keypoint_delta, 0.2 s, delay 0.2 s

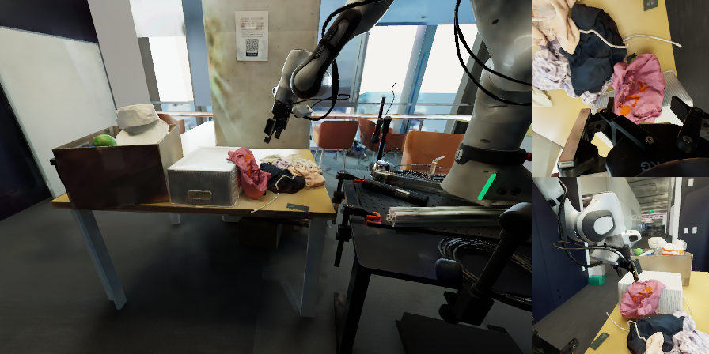R 25 222 888, -28 95 14, -47 -1 -88, 89. Camera 482, 0 40 92, 100 0 0

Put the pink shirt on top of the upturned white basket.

R489508521494498503497500501
